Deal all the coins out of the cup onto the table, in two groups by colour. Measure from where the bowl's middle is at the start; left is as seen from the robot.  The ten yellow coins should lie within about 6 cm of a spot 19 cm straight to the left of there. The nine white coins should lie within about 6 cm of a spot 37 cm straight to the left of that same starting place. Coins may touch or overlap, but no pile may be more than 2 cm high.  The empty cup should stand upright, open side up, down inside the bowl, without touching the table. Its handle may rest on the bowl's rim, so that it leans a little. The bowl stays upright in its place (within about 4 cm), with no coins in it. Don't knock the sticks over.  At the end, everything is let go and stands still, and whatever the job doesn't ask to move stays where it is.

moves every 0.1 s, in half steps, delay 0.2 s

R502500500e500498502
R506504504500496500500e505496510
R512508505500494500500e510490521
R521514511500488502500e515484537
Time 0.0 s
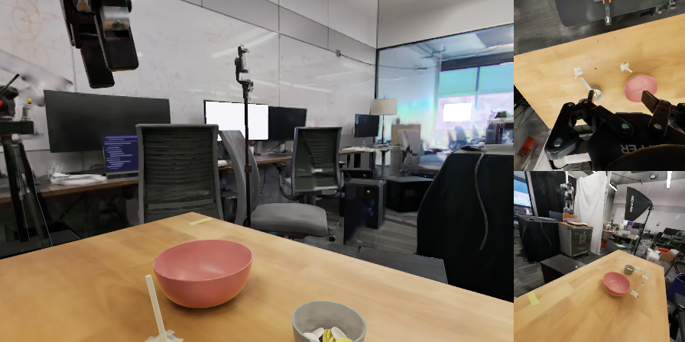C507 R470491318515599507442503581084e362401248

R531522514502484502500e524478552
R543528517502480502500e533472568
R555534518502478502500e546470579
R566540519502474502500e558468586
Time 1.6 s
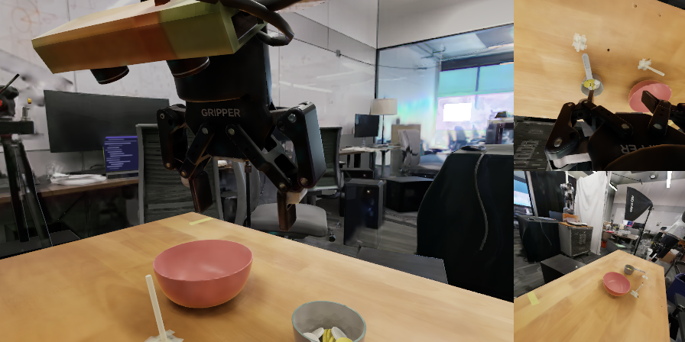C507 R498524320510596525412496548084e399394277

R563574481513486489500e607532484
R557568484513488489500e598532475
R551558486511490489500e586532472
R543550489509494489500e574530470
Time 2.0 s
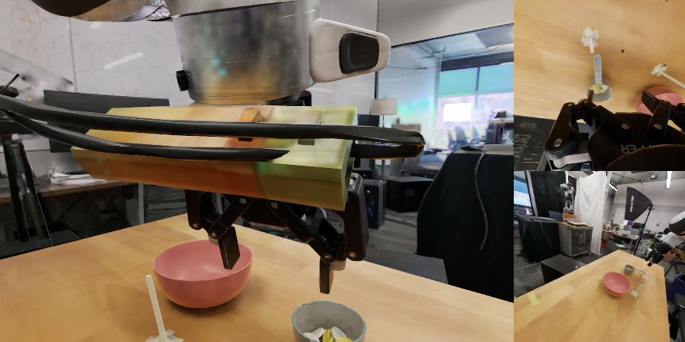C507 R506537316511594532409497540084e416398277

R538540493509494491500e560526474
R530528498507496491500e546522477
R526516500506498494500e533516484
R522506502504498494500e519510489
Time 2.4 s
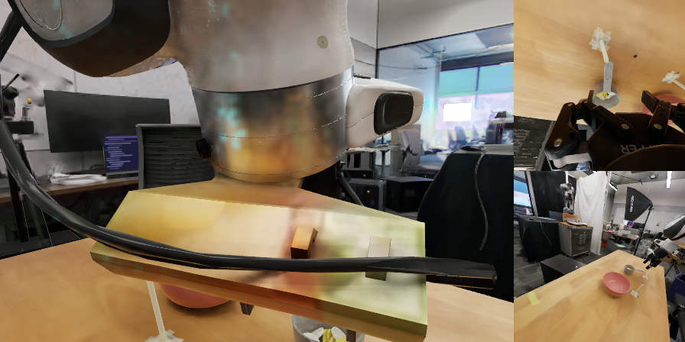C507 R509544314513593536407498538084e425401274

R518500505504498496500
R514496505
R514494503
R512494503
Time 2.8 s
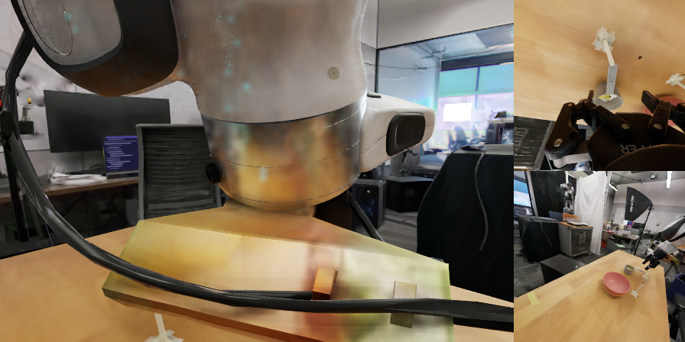C507 R510546314513592537407499537084e428403272

R512494501
R510496501
R506498500
hold
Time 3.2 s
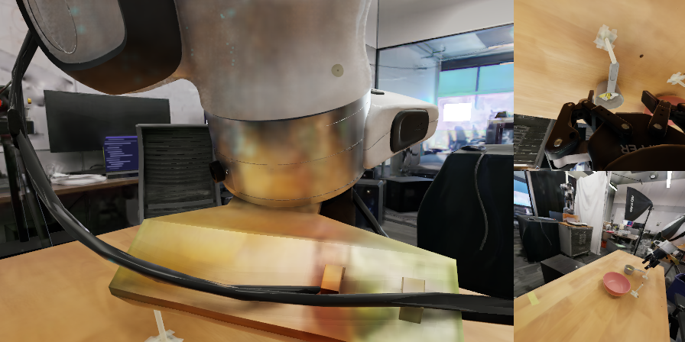C507 R511546314514592537407499537084e428403272

hold
hold
hold
hold
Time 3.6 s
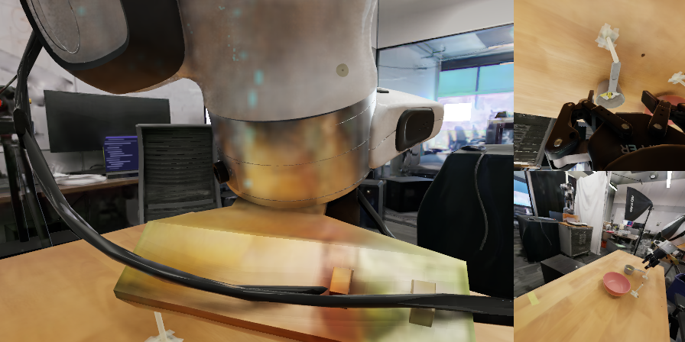C507 R512546314514591538407499536084e428403272

R505522512500502500460
R508544523500502500460
R510566533500502500460
R513580537500500500467
R512570533500500500476
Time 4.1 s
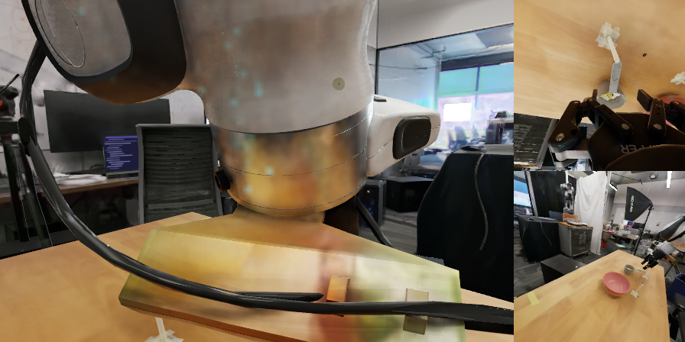C507 R512548315515591538407500537068e431405271

R514556527500500500485
R511534517500500500494
R509514509
R506504506
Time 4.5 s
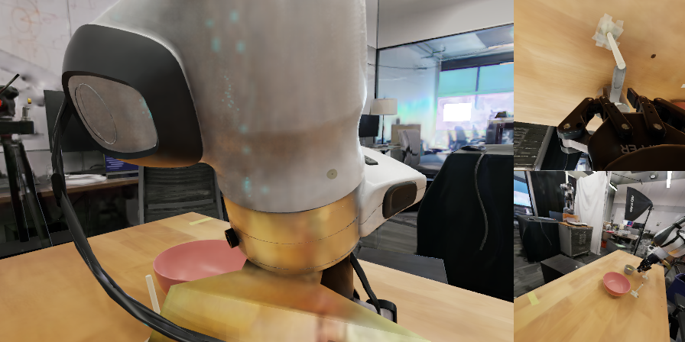C507 R513558320515591538407500538039e440411270

R504498502
hold
hold
R498498500498500500461
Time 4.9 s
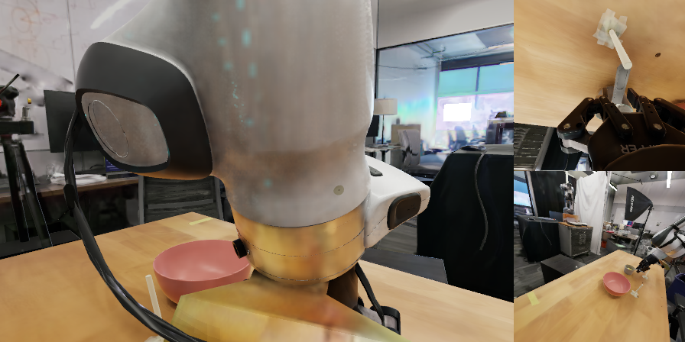C507 R514559320515591538407500538039e442412270

R498498498498500500461
R500498496500500500464
R500498496500500500473
R500492496500500500480
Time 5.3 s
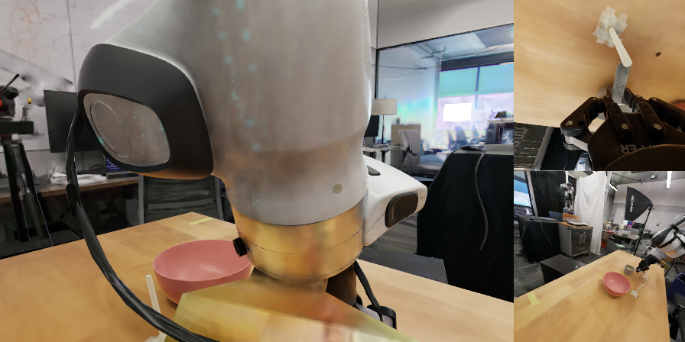C507 R514559321515591538407500537024e442412271

R500486496500500500480
R496450502490506505480
R491414509482510507490
R472396528479522512490
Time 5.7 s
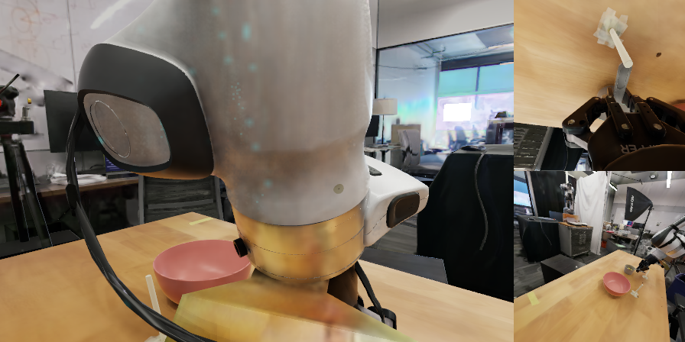C507 R515559320515592537407500538020e441411272

R453388542479534514490
R433402543481544515490
R422422536481550517490
R420438530481552517490
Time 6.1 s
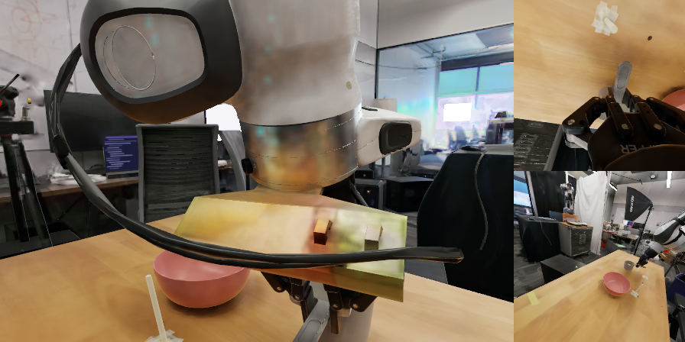C507 R515547325516595527412501548020e431405281

R424448530481552519490
R424456536481552519490
R427458541483552519490
R446472524485538515490
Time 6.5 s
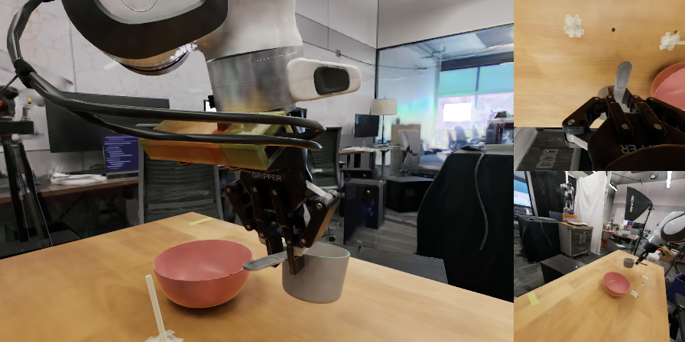C507 R507537334514598516426500568020e419400284

R452474528487538515490
R452476532485540515490
R462482525487534513490
R457482537487536513490
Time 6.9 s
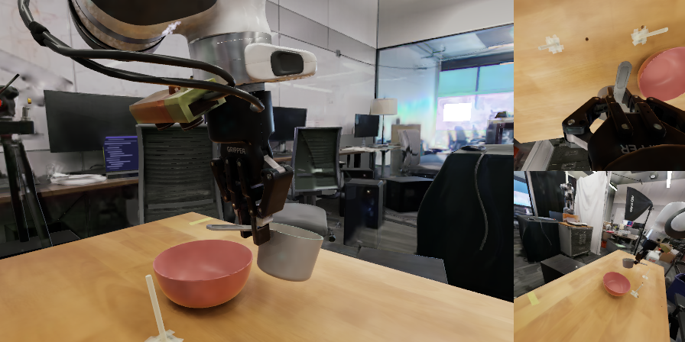C507 R498532342510599509442498582020e413398285

R451482546487540515490
R460486533487532513490
R457486541487536513490
R455490547487542513490
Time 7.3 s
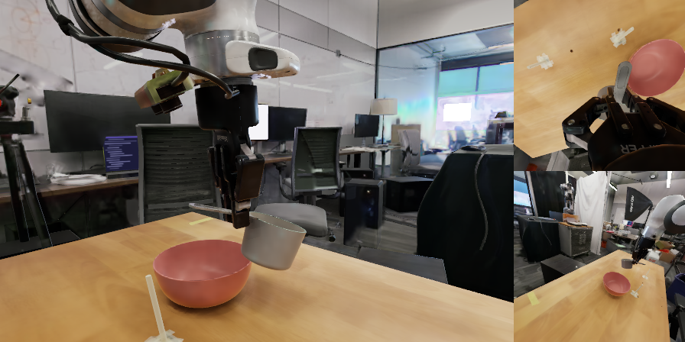C507 R492529350505600505458497591020e412398286

R466496533489532511490
R463498543489536513490
R459502549489540515490
R469504538491534513490
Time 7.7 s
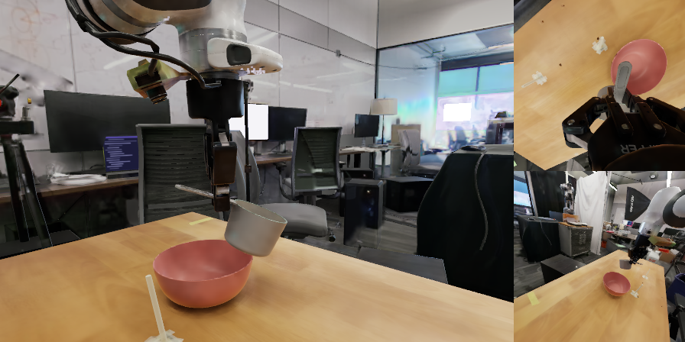C507 R486526358500600503475497597020e411398288

R464504551493536515490
R456504557493542517490
R465504545493534515490
R460504553493538515490
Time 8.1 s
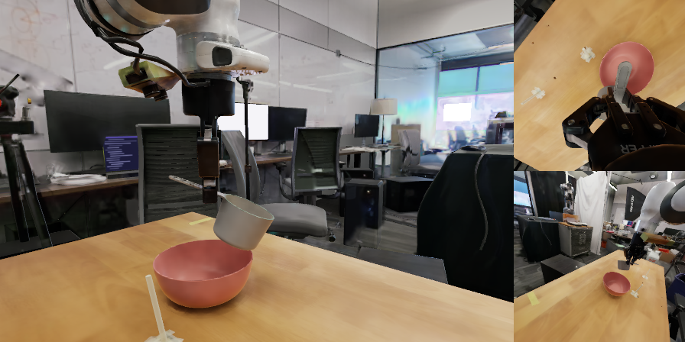C507 R480525366496600502494497600020e412399291

R456504559495544516490
R451502570495550520490
R445502576497554520490
R447502576498554522490
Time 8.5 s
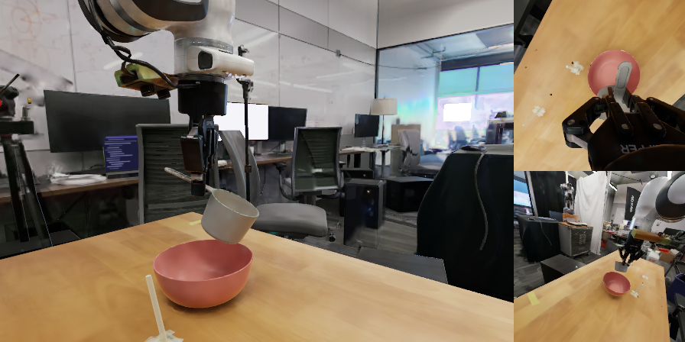C507 R476524375492600504511497599020e412400293

R447502576500554524490
R449504574500554524490
R449506574502552524490
R449510572504552524490
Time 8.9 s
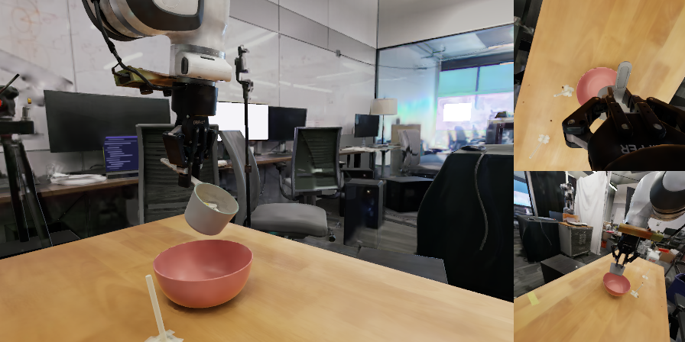C507 R467523388484598511540496592020e414401297

R449512574506552524490
R453516574508552523490
R455518573510552521490
R455520571512552521490
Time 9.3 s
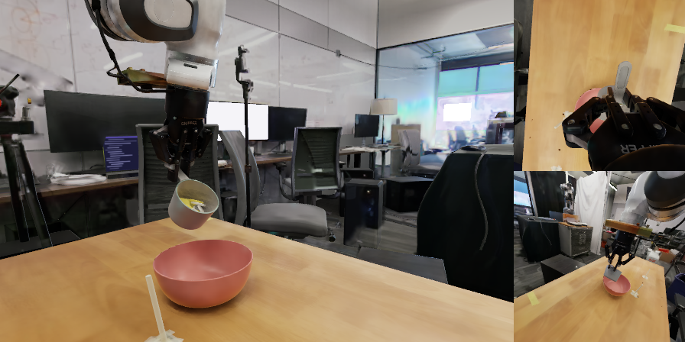C507 R460522399478595520561497579020e414403299

R455522569514552521490
R451530564516552521490
R450538556517552519490
R449548548517548517490
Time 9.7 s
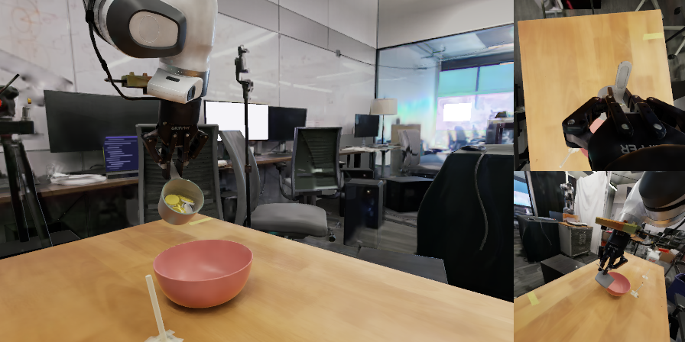C507 R454523410476591533577498564020e415404302

R453552538515542515490
R460550529513534513490
R468544522513526511490
R475538516511520509490
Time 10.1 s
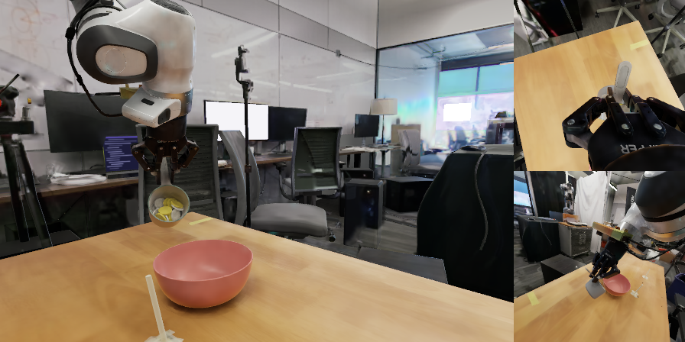C507 R447528419479584549591498541020e416406305

R483532511509516507490
R486528507506512506490
R488524507506510506490
R488522507506510506490
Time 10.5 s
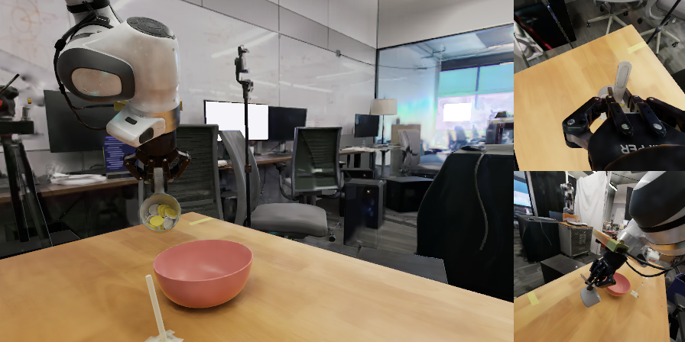C507 R444533422482581556595499533020e418408308

R489520509506510506490
R489520511506508506490
R491514511504506504490
R495510510504504504490
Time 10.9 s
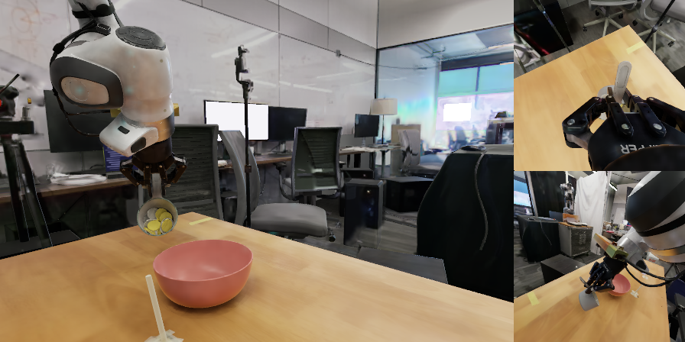C507 R442535423484579559596499528020e420409309

R499506510
R501502508
R503502508
R501502508
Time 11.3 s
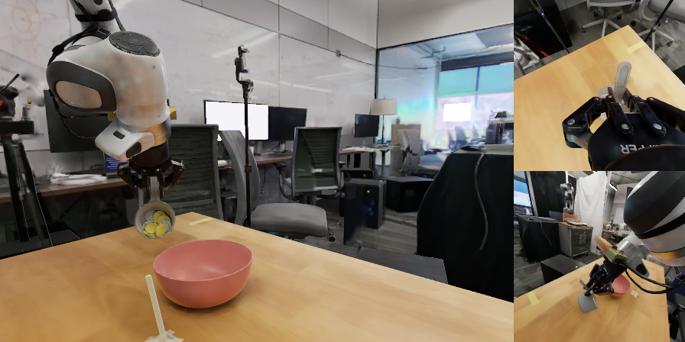C507 R441536423484579559596499527020e421410309

R500502506
R500504504
hold
hold
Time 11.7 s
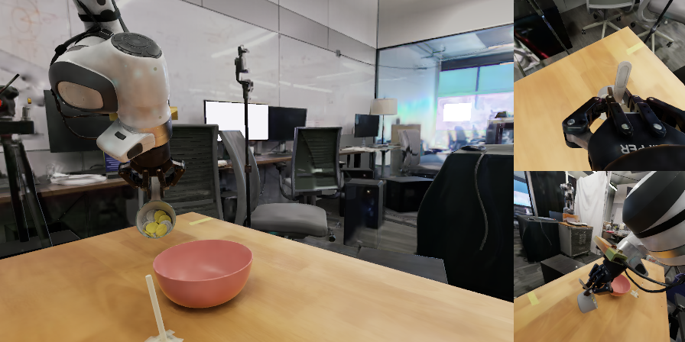C507 R441536424484578560596500526020e422410309

hold
hold
hold
hold
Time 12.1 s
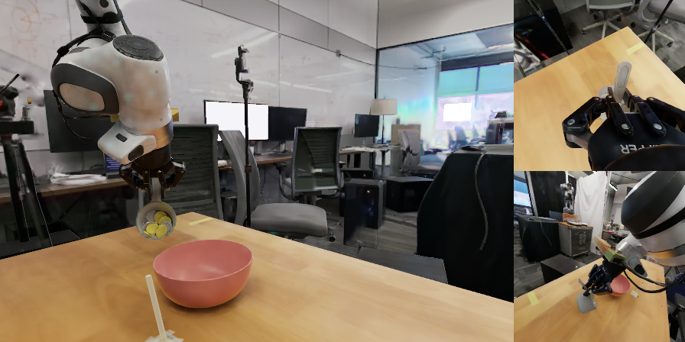C507 R441536424483578561596500526020e424411309

hold
R501502492508500501490
R503506486514500503490
R507510481521500507490
R510516477523498506490
R512524471533498510490
R510526469543496513490
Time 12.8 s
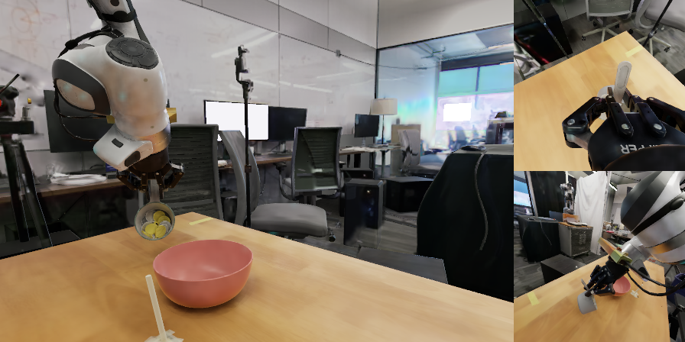C507 R442537421483573567597499525020e428412306

R509524465551496514490
R513524457553498516490
R511516455551498514490
R507510455545498513490
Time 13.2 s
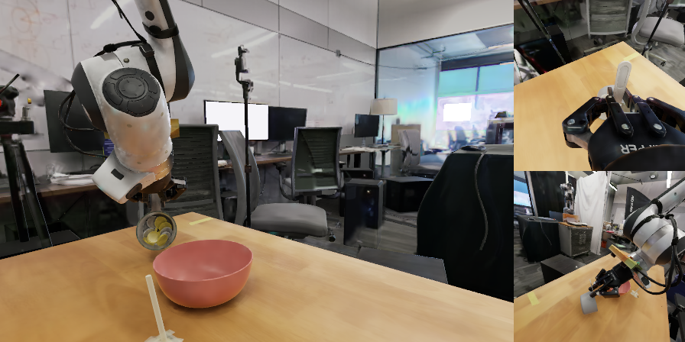C507 R443540418479558579597500526020e435415302

R497504464539498511490
R490500473535498511490
R475498488531498510490
R466500499527496510490
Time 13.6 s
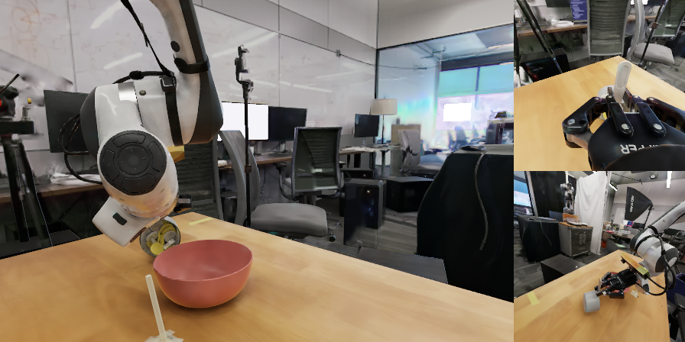C507 R446542412477537590597499525020e445420295

R451502514523496508490
R442504526519496509490
R431504541517498509490
R424504554517498507490
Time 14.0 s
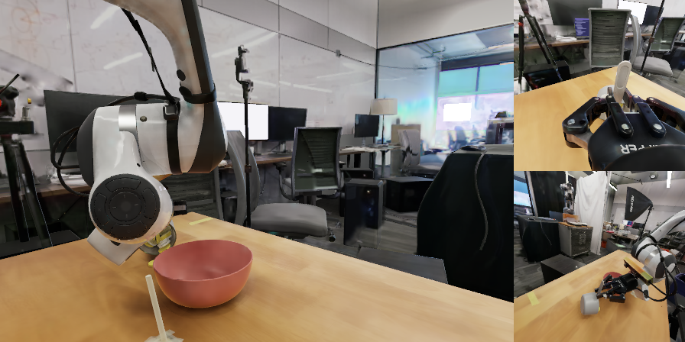C507 R443542413476525594597499526020e450425293

R418502562517498507490
R419504566517498507490
R421504566517498507490
R423506566517498507490
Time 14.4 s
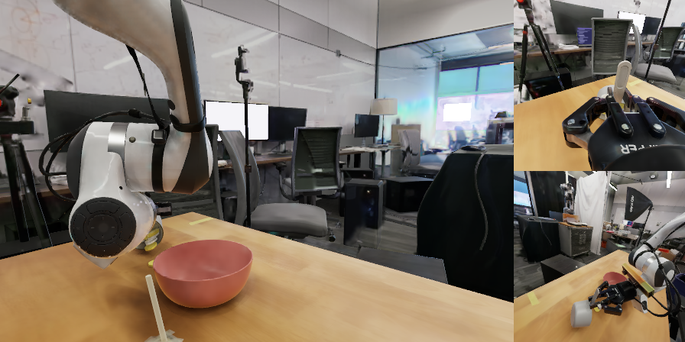C507 R433542420475517595597499525020e453431297

R426508564517498509490
R428508559517498509490
R438508553517498509490
R443508544517498507490
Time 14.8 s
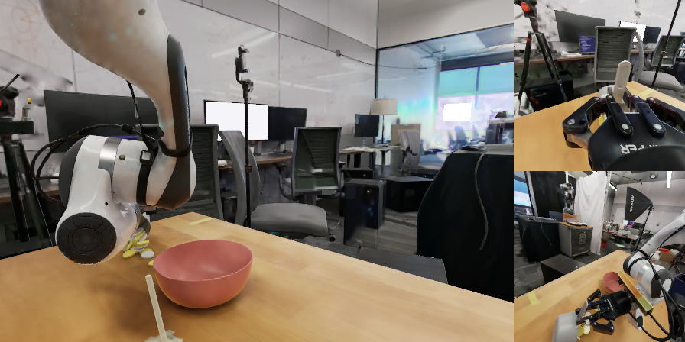C507 R423542429474510596597499526020e455438303

R456502531517500507490
R464498523517500507490
R475488508517498509490
R482482497519498509490
